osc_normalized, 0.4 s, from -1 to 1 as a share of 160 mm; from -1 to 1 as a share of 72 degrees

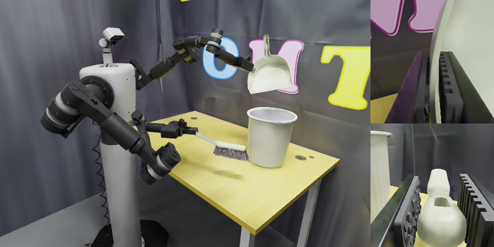R 441 -135 218, 96 -29 7, -29 -96 2, 22. L 727 143 466, 77 50 -39, 52 -85 -7, 6. Camera 504 -1153 627, -10 93 -34, 99 10 0

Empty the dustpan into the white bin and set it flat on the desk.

[0.000, 0.000, 0.000, 0.000, 0.000, 0.000, 1.00, -0.275, 0.175, 0.306, -0.179, 0.056, 0.069, 1.00]
